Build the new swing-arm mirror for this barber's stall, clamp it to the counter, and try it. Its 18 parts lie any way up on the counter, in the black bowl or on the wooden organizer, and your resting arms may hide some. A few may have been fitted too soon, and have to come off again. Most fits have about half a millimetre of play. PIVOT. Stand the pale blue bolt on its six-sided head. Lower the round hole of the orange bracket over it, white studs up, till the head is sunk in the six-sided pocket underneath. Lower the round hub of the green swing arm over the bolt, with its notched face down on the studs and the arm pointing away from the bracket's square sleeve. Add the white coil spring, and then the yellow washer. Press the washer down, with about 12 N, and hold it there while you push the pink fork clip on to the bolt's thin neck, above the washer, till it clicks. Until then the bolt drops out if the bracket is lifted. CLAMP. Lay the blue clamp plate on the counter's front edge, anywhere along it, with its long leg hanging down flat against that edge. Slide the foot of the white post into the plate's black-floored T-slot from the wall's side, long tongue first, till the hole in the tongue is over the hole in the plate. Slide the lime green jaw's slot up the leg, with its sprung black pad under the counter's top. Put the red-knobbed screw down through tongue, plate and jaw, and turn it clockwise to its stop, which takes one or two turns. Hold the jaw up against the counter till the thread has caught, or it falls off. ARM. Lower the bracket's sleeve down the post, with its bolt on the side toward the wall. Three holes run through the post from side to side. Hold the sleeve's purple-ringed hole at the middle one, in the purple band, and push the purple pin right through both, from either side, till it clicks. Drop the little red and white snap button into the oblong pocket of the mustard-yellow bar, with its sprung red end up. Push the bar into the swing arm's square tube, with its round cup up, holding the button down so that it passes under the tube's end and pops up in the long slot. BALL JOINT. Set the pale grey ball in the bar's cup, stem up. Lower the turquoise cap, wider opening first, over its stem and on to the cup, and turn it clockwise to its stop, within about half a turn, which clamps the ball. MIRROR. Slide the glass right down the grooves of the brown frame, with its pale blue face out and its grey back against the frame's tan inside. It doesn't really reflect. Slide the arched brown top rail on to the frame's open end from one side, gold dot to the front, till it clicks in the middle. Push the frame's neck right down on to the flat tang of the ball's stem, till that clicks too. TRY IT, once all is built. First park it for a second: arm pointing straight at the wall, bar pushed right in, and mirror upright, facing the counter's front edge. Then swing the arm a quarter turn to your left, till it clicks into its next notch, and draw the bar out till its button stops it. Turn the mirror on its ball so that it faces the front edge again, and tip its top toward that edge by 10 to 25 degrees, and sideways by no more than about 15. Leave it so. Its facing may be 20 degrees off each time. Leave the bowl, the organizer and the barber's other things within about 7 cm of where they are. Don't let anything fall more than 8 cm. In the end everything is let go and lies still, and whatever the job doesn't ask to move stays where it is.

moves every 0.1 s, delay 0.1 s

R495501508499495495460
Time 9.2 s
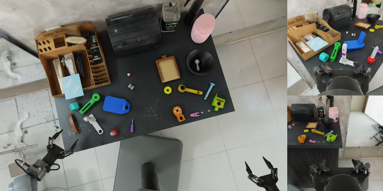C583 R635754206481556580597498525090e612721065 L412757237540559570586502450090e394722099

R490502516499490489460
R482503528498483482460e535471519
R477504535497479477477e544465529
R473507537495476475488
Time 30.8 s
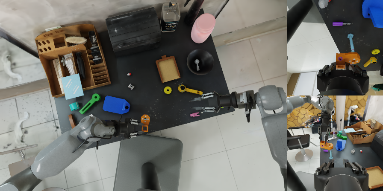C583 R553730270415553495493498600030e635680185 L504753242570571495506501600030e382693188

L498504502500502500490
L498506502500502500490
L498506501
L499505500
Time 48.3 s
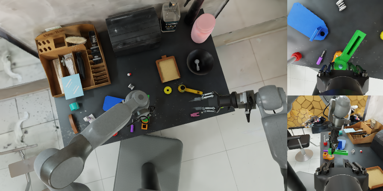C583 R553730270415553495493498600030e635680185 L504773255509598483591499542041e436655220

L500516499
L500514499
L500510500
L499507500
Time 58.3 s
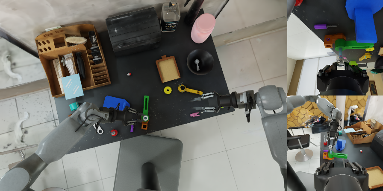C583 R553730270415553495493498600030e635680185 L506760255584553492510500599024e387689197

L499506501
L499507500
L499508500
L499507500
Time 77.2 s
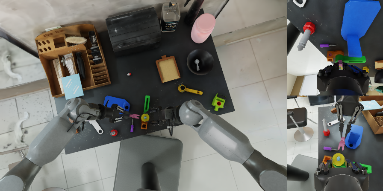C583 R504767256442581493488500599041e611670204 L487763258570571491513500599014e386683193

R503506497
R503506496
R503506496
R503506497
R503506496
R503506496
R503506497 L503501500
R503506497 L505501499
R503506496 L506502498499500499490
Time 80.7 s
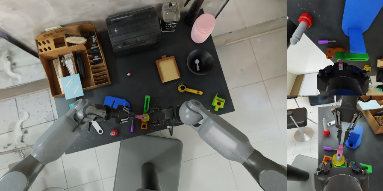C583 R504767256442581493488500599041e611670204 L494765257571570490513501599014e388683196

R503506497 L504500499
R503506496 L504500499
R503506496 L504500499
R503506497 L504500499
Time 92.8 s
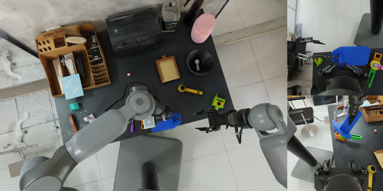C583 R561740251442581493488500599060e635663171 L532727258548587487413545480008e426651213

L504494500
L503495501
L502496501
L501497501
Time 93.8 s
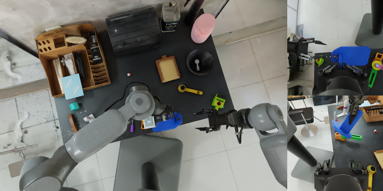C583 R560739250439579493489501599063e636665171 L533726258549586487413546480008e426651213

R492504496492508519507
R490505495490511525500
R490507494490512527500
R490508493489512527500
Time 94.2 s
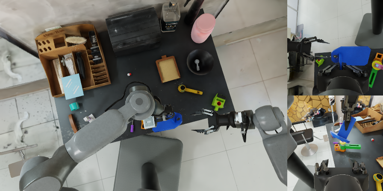C583 R555739250416555495501510600070e642675168 L533726258549586487413546480008e426651213

R489507492489511527500
R489508493489511526500
R489508492489511526500
R488507492489511527500
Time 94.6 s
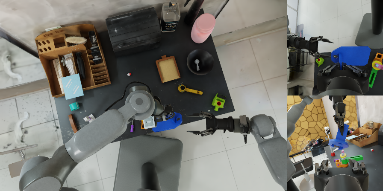C583 R550740248402519505509525596070e647688165 L533726258549586487413546480008e426651213

R487508492489511527500
R485509492488510526500
R483508492488510526500
R481507493488510526500
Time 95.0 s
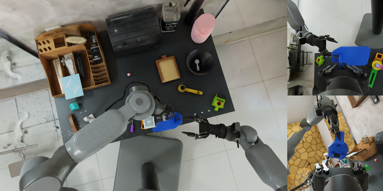C583 R545740247404482521512542590070e649699165 L533726258549586487413546480008e426651213

R480507493491506519500
R480504494494503513500e497523509
R488500497497501507500e499515502
R495501497498500503500
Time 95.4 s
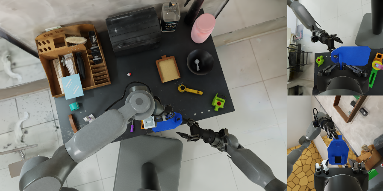C583 R539741246411465530508552585070e648707168 L533726258549586487413546480008e426651213

hold
hold
hold
R493498501
R486496504
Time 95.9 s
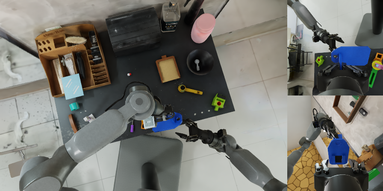C583 R538741247412465531509553585070e648708169 L533726258549586487413546480008e426651213

R476491506
R469489507
R475489504
R484492502e498503504
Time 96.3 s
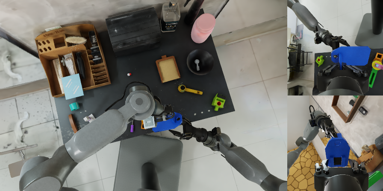C583 R528738249412465531508553584070e646708173 L533726258549586487413546480008e426651213

R493496501e500504499
R498499499
R500501499500500499471
R500500500500500499471
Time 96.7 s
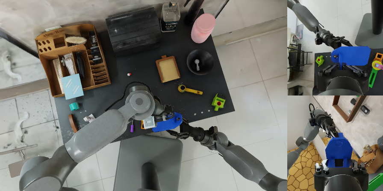C583 R527738250411465530508553585062e646709174 L533726258549586487413546480008e426651213

R500499500500500500479
R500499499500500500487
R500499499500500500487
R500499499500500500487
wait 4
L500501500500499500514
L500501500500499500514
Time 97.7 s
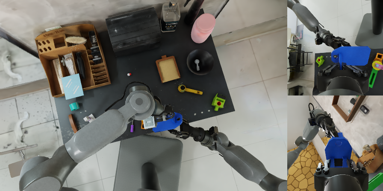C583 R527738250411465531509553584054e646709173 L533725258549586487414546480009e426651213

L499501500500500500511
R500497500 L498503499
R500497500 L498504499
R500497500 L499504499
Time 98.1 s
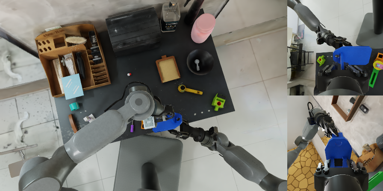C583 R527738249411466531509553584054e646709173 L534725258550586487414547480020e425651212

R500498501 L499503499
R500498501 L497499500
L495495500
L491485502
L488476504
L484466506e488504496
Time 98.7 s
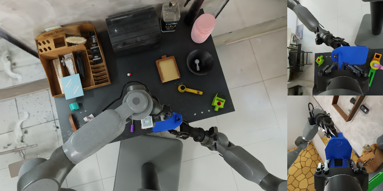C583 R527738250411466531509553584054e646709173 L530721258549586486413546480021e423651211

L481459507e487504495
L487467506
L492479505
L496490501
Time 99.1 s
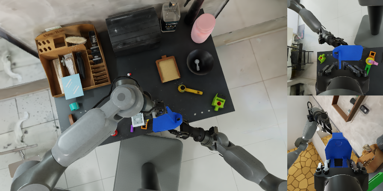C583 R527738250411466531509553584054e646709173 L524709260549586487414546480021e420652209

L499495501
L501498500
L501498500
L501498499
L501498499
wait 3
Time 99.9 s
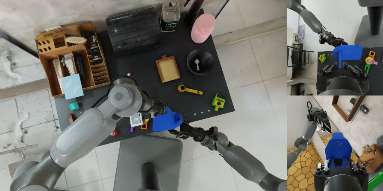C583 R527738250411466531509553584054e646709173 L523708260550586487414547480021e420651209

L492498499498497501521
L483496498496494502521
R503497503506503498490 L461503496492486503515
R505494507513507496490 L444511492488480503500
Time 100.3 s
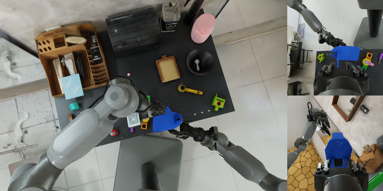C583 R527738250411465531510550586054e646709173 L516707259549586487415543469041e415653205

R508492510520511493490 L436518491487476503500
R509491510525514491490e506504486 L437522489487474502500
R509493508524513490490e506508484 L438524488488473501500e458516460
R509495506521512492490 L438526489489472501500e460520458
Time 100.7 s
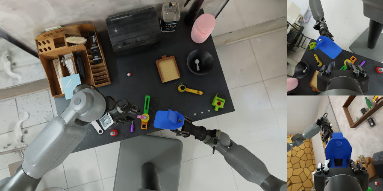C583 R529735253412466534529517594054e647711169 L489715256551585490434532432041e398660193

R508497506519511493490 L440526490490471500500
R508498504518510494490 L440527490491470499500
R509499504519510492490 L445527490492472499500
R510500505520511491490 L451525491493474498500e472547463
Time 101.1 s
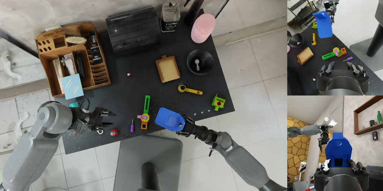C583 R531734254412467534541485590054e649720161 L464725253554584502469521407041e383674176

R510501504522512488490 L460521492494477498500e479547469
R510501503523511486490 L465519493495480498500
R509502501523509483490 L470517494496482498500
R509502502523509482490 L472517496497482498500
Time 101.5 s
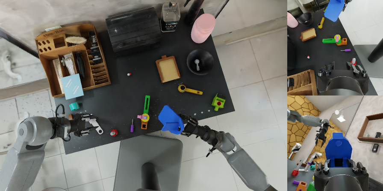C583 R533737254410476536543446572054e650726153 L447733251553584512501514401041e375690164

R508502501522507481490 L475516496497483497500
R508502500522505479490 L465519496496479498500e505444446
R508501500522503478490 L451529494495472498500e510440438
R508498500521502478490 L445535492494469498500e513452444
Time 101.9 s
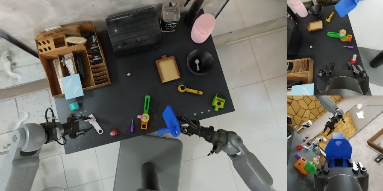C583 R535742253407495536523415548054e651722148 L437739251552582523526510404041e376687152

R507499500521500477490 L452542491493471498500
R506500499521499477490 L459548494493472497500
R505501500520497477490 L476539496495482498500
R504502498519495477490 L491528498497492499500e504489502
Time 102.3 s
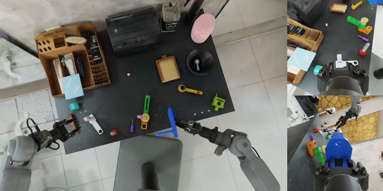C583 R538747251408520534487403522054e652718146 L420755249544583534559502419041e379676139

R503501499519496477490 L500513500e504487505
R502501499519497476490 L499507497
R501502498518498475490
R500502498518500476490
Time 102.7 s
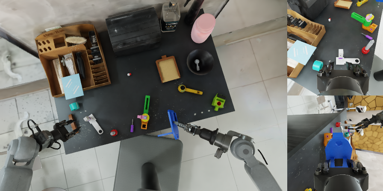C583 R540752250419546537450413497054e653716145 L421758249544583534561501420041e380673140

R499503497517501475490
R499505496515502474490 Le503490503
R497504497512502473490 Le504489503
R494504497510502472490
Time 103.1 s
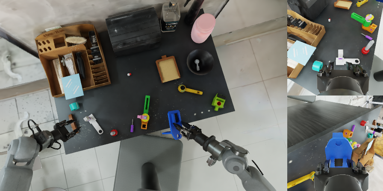C583 R544758250445567550419444486054e652715150 L421758249544583534561501420041e381672140

R491505497507499472490
R488507496504496471490
R487508498503492472490
R486509500502489473490 Le504491503
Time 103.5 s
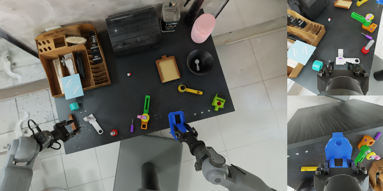C583 R545763248478581554403485482054e646716169 L421759249544583534561501420041e381671140

R488530503501493485490 Le504490503
R489549508501497496490e492500514
R496549502e499497503
R501533500
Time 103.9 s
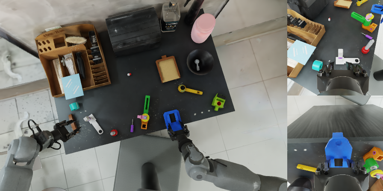C583 R542778249485584552403499475054e640716182 L421759249544583534561501420041e382669141

R500511505
R499505502
R498501501
R499500502
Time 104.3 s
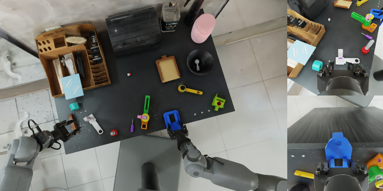C583 R542781250486584553403499475054e640716182 L421759249544583534561501420041e382669141

R499500502
R499500502
hold
hold
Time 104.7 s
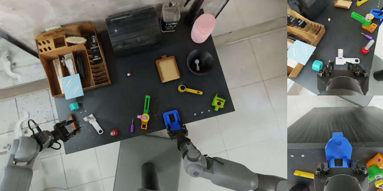C583 R542781250486584553403499475054e640716182 L421759249544583534561501420041e382669141

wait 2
R500502501
R499503503
R499505503501501500490
R499505502
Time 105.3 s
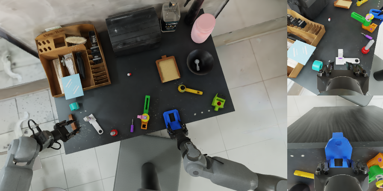C583 R542781252486583554403499476054e640716182 L421759249544583534561501420041e382669141

R498505501e499492504
R498504502e499490505
R499502504
R499501503
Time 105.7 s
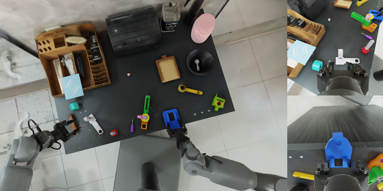C583 R542783253486583554403499476054e640715184 L421759249544583534561501420041e382669141

R498501503
R498501504
R498501504
R498501503e498492504
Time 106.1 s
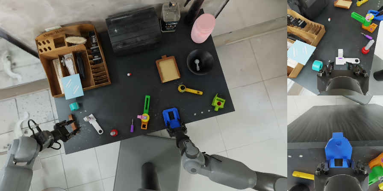C583 R542784254486583554403499477054e639714184 L421759249544583534561501420041e382669141

R498501502e498491504
R499499503
R500500500
hold
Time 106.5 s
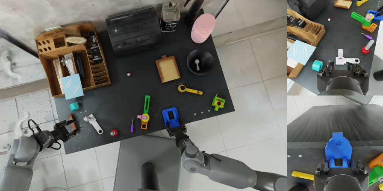C583 R541784254486583554403499476054e639713185 L421759249544583534561501420041e382669141

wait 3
R500501500
hold
R500502500
R501503499
R501504499499500500490
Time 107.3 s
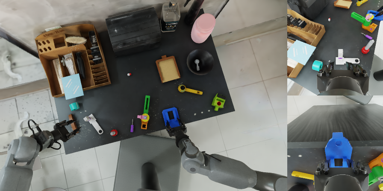C583 R541784254486583555403499476054e639712185 L421759249544583534561501420041e382669141

R501504499e499494502
R501504499e499494502
R502503499
R502504499
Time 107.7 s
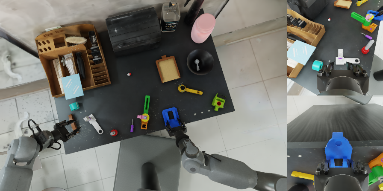C583 R541784254485583554403499476054e639711185 L421759249544583534561501420041e382669141

R502504499
R502504499
R502504499
R502503499
R502503499
R502504499 L503505502
R501504499 L506511504
R501504499 L515525508
R502504499 L520536512
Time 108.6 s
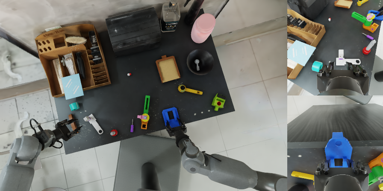C583 R541784254485583554403499476054e639711185 L423763251543583535561502421041e381671144

R502504499 L521535510e492516526
R502504499 L517528509e495512522
R502504499 L511518506
R502504499 L507512503
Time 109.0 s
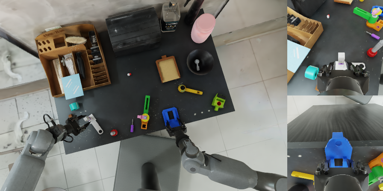C583 R541784254485583554403499476054e639711185 L430775255544583534561500420041e378677151

R502504499 L502505502
R502504499 L501503500
R502504499 L499501500500500500466
R502504499 L499501500500500500466
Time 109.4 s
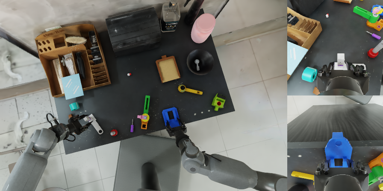C583 R541784254485583554403499476054e639711185 L431776256544583534560501420031e377678153

R502504499 L499501500499500500476
R501503499 L499501500499500500490
R501503499 L499501500500500500490
R502504499 L500501500500500500490
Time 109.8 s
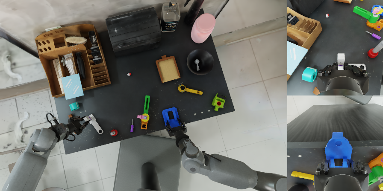C583 R541784254485583554403499476054e639711185 L431776256544583534560500420018e377678153

R502504499
R502504499
R502504499
R502504499
R502504499
R502504499
R502504499
R502504499
R502504499 L500496499
R502504499 L500491499
R502504499 L499477501
R502504499 L500464503
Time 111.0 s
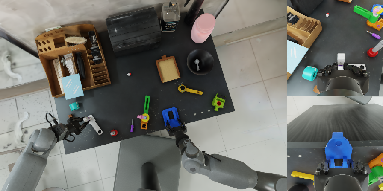C583 R541784254485583554403499476054e639711185 L430773255544584533561499420018e378675152

R502504499 L484453514503498505490e511470495
R502504499 L469448523504496509490e515463499
R501504499 L469445532504496511490
R501504499 L476446538504497511490
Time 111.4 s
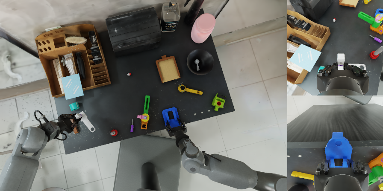C583 R541784254485583554403499476054e639711185 L420754262533587537564508423018e383665153

R502504499 L496448545505501510490e520465530
R502504499 L511450550505504510490e530455539
R502504499 L532464547503507508490
R502504499 L547475544502508505490
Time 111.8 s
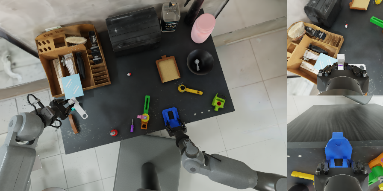C583 R541784254485583554403499476054e639711185 L423736280523588541559521422018e392653166

R502504499 L558487536501509502490e535474545
R502504499 L562493532501509501490e539476543
R502504499 L564502525500510500490
R502504499 L567507520499510498490
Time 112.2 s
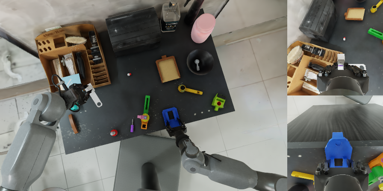C583 R541784254485583554403499476054e639711185 L447733293526589538548522415018e405645183

R502504499 L569511514498509497490
R502504499 L569513510498509496490
R502504499 L569516504498508495490e529499531
R502504499 L569517501497508494490e529501530
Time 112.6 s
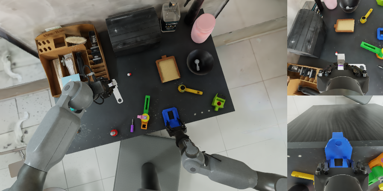C583 R541784254485583554403499476054e639711185 L474740297535588532539517410018e416645198

R502504499 L568519496496508494490
R502504499 L567520494496507493490
R502504499 L567521490496507492490
R502504499 L567522488495507492490
